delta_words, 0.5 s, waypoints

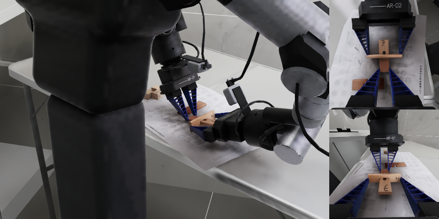R 105 625 1131, -69 21 69, 71 -1 71, 90. L 71 626 1167, 37 85 -38, -71 0 -70, 28. Camera 643, 0 46 89, 100 0 0

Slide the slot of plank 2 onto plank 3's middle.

R tipaway 0 open 14 L tipaway 0 open 18
